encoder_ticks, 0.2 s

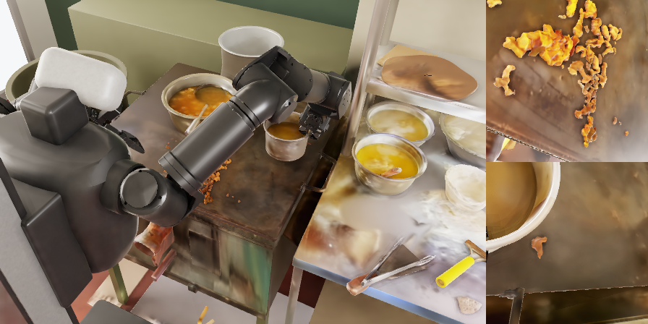R joints 53 -155 -6 -65 -158 28 16, 654 -342 110, 49 21 -84, 3 -97 -23, 8. L joints -12 54 -13 -148 63 73 -5, 334 77 73, 33 -62 -71, -89 -46 0, 92. Camera -446 -608 1006, 67 30 -68, 43 -90 2
2647,286,1975,1310,251,2368,2233,8,1907,2667,1895,361,2761,2884,1988,92

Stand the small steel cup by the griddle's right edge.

2655,288,1974,1309,252,2362,2235,0,1907,2667,1895,361,2761,2884,1988,92
